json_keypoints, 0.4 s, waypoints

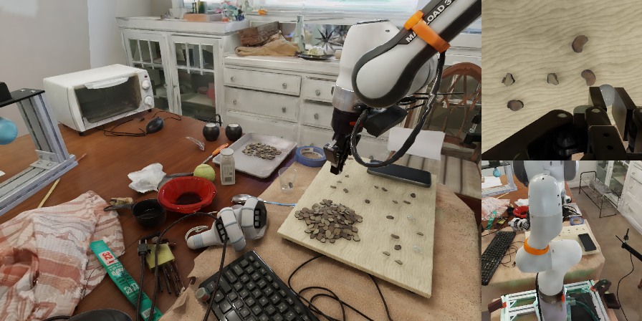R 500 -128 107, 3 -1 -100, 29 96 0, 14. Camera 382 535 501, 46 -73 -51, -85 -53 0
{"arm": {"points": [496.5, -127.3, 226.6, 494.7, -144.5, 106.6, 504.7, -111.8, 106.7]}}

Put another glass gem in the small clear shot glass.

{"arm": {"points": [576.1, -109.2, 225.2, 574.9, -119.3, 105.2, 577.2, -99.1, 105.2]}}
